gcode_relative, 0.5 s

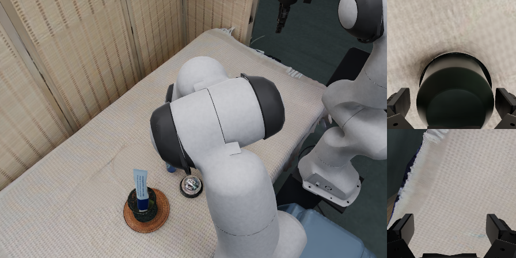R 437 -551 266, 1 1 -100, -48 88 0, 72. L 399 -66 44, 0 1 -100, -97 26 0, 85. Camera 24 422 986, 38 -42 -83, -74 -67 1

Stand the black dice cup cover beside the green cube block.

T1 G91 G1 X0.0 Y0.0 Z0.0 A0.0 B0.0 C0.0 S72.2
T2 G91 G1 X-0.4 Y0.4 Z-0.2
